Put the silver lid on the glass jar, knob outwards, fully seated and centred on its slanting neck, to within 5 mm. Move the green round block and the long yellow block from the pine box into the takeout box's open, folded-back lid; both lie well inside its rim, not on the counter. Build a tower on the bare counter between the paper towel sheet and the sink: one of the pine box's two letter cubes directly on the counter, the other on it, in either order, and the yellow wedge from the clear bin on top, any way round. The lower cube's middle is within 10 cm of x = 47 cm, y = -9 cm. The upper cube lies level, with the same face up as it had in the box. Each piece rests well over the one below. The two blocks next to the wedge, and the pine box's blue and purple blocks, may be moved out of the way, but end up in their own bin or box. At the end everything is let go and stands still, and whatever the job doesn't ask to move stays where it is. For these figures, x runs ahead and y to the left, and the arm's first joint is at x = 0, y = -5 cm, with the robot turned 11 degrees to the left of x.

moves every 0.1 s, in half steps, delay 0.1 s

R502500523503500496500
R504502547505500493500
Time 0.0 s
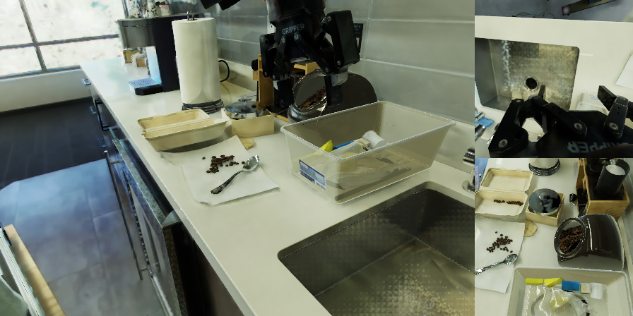C528 R525539352514597482447523582088e417428315

R509504591508500487500
R511506624511502484500
R516508653514502480500
R522508666514502476500
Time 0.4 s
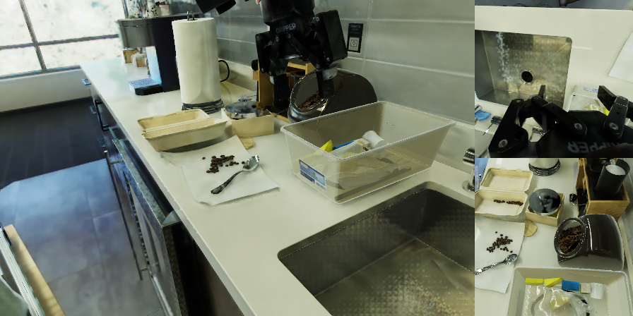C528 R524539367520597487448522583088e419429318

R530506671515502474500
R532508672515502474500
R533508672515502474500
R535508672514502476500
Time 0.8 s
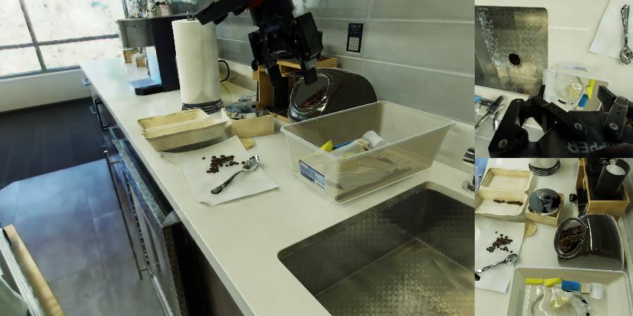C528 R526540392532594494451522584088e424430324

R535508674514502476500
R537506677517502474500
R536506679517502474500
R536508681517502474500
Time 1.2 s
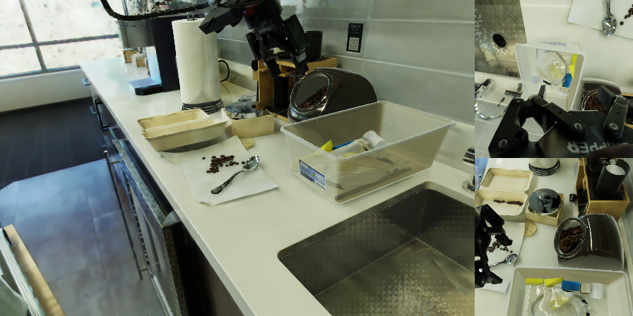C528 R528541416544590501454521586088e431434334

R534508666516502478500
R535508652514502480500
R532506619511502484500
R531502593509502485500
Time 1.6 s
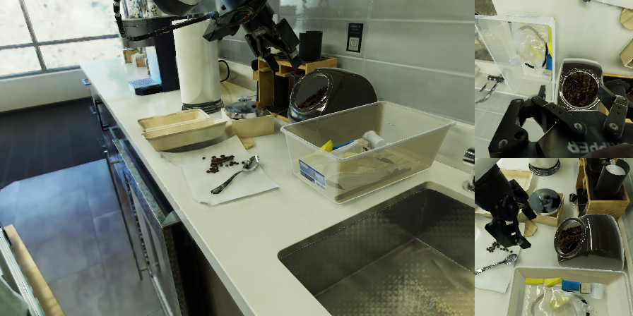C528 R530542438552585507456520588088e437439343

R527500557506502491500
R523496532503502492500
R520494516
R517492507
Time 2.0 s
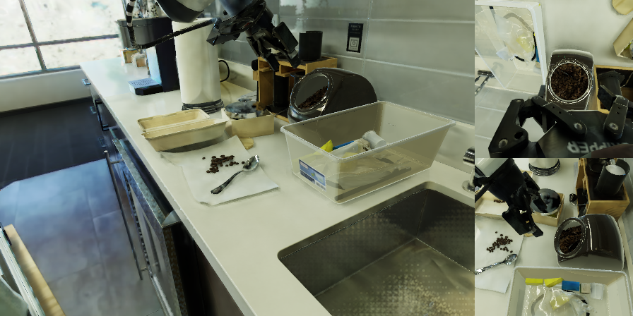C528 R532543444554584508457519588088e440442347

R513492506
R511494506
R509496506
R505500505
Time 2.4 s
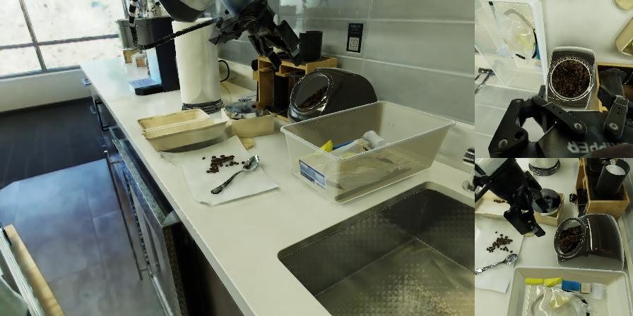C528 R533542444555583508458519589088e440442348

R504500503
hold
hold
hold
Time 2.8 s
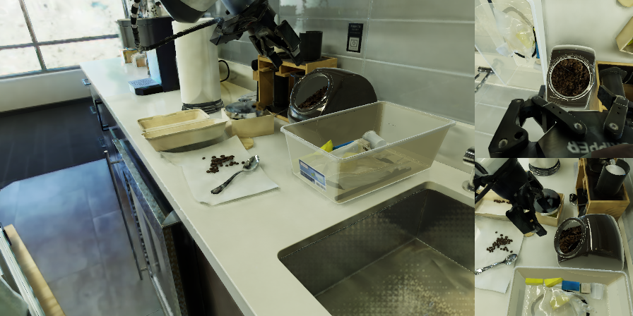C528 R533542445556583508458519589088e440442349

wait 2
R483506517
R467512539
R441522571
R425530597
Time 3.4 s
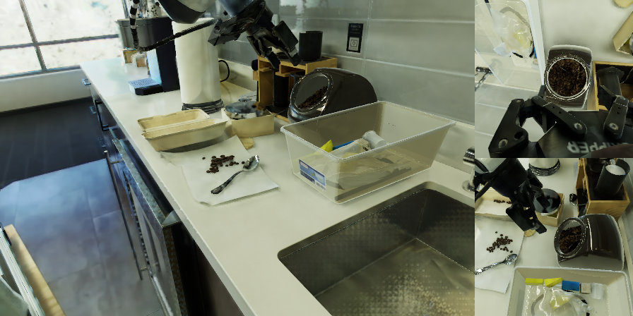C528 R530543449556582509457519588088e440444351

R414538611
R413544619
R427548607496500510500
R443548594495500517500
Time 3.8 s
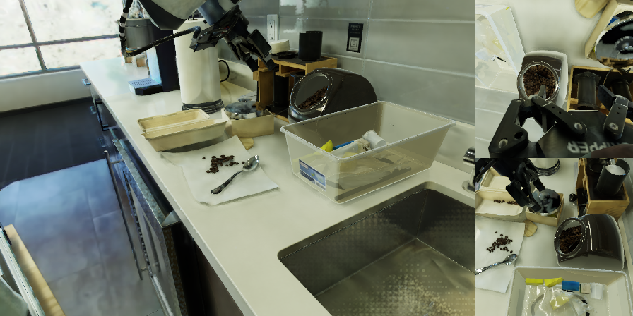C528 R515549465556583509456519588088e439448359

R458550578491498539485
R466552569488496557485
R468554568488492571481
R470556568487490577491
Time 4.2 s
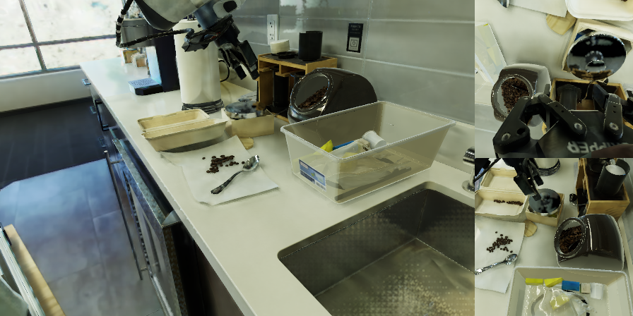C528 R508556475538593504453515587073e443458367

R472556566490490573493
R475556565492490568500
R481542554498492548500
R487526540502494533500
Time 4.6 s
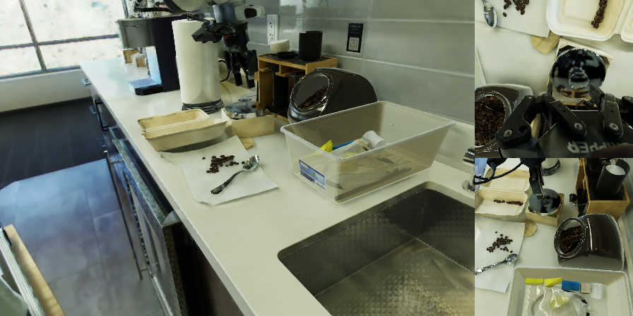C528 R504563481509600498448506585065e451472373

R491510527505496521500
R491496517504496515500
R490488510504498513500
R488486508502498511500
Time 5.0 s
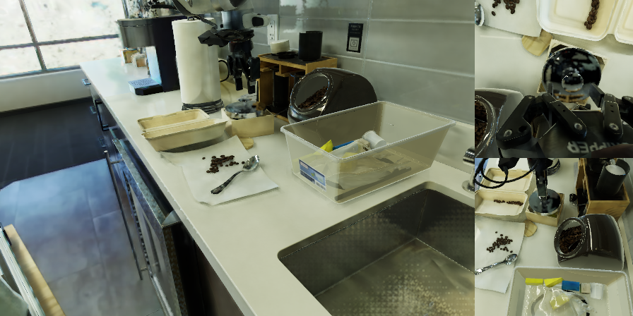C528 R504566484504600499447503585065e453480376

R491490505503498509500
R496498501501498506500
R498504498
R500506498
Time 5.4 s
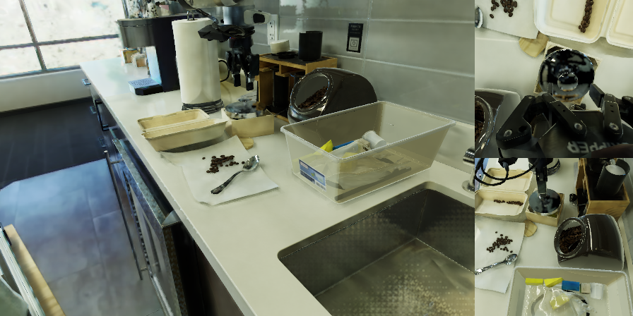C528 R503564485500600500446500584065e453481377

R500504498
hold
hold
hold
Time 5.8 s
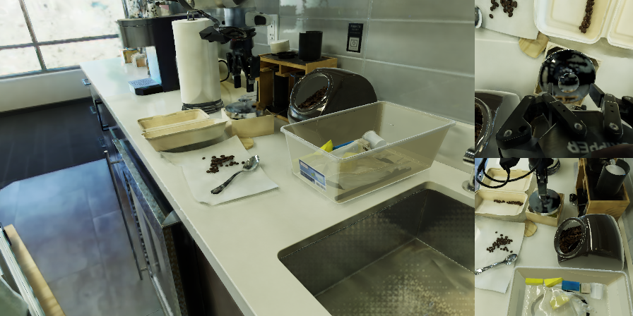C528 R503565484499600500446500584065e453482377

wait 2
R504510503
R507524507
R507536507
R507544507
R505546507
R507542509
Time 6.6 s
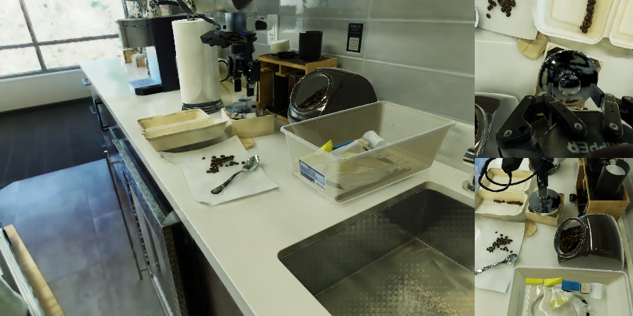C528 R503570484498600498446500584065e454484377

R508536514503500494500
R511532516503500492500
R511524516505500493500
R514516515503500492500
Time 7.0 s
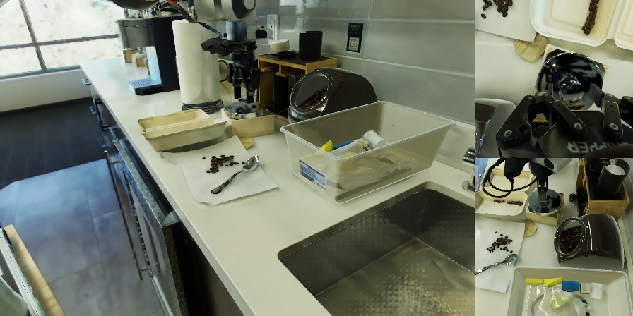C528 R503574484497600498446500584065e454486378

R514510515503500492500
R514506513503500492500
R512506512503500492500
R512506510503498492500
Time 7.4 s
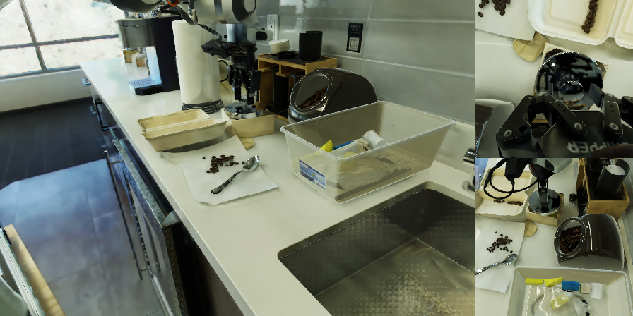C528 R503575485498600499446499584065e454487378

R510506510501498494460
R507506505501500494460
R506504503501500496460
R504502501500500498460
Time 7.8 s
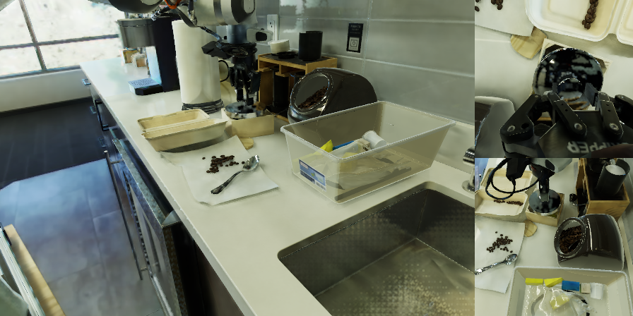C528 R504575486500600500446500584043e454487379

R502500498500500500460
R502500498500500500460
R502500498500500500460
hold
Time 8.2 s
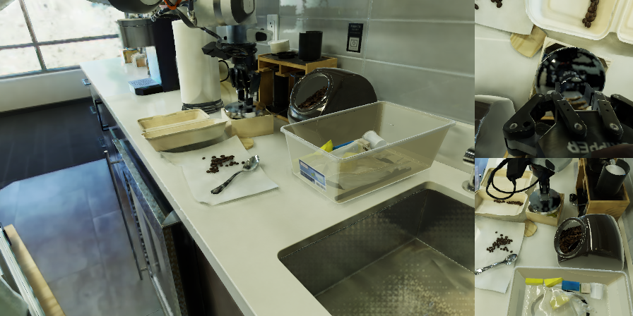C528 R505575486500600500446500584043e454487379

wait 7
R495474493
R492446488
R494424475502502488490
R499408461506502479490
R504410440509504459490
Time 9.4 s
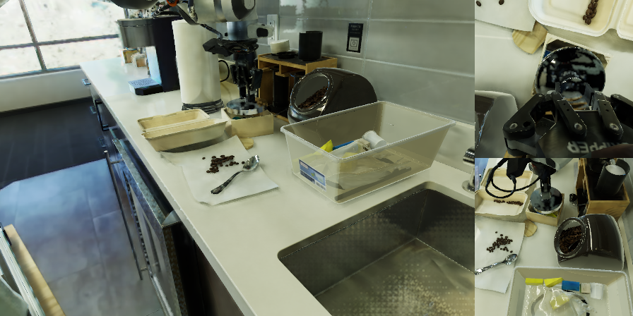C528 R507570487505600503446500584043e453482377

R508422416512508443490
R512436395513510433490
R505454373514512429490
R502476360512512431490
